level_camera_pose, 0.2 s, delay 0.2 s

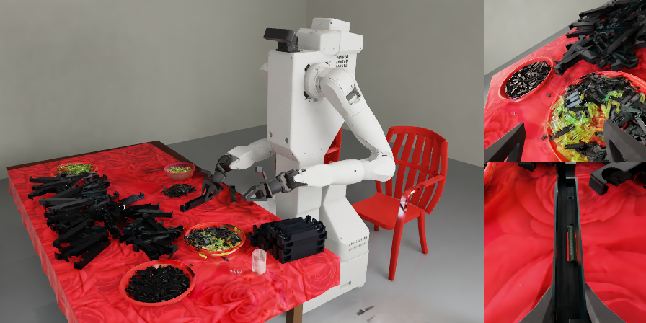R -180 868 1871, -50 62 -60, -78 -3 62, 22. L 19 734 1584, -91 25 -33, -22 38 90, 65. Camera 926, 0 34 94, 100 0 0
R455717718450562440422497562022 L505683646409525467478538590065

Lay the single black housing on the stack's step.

R457710711452553430413478543000 L500683652404525484501558582056
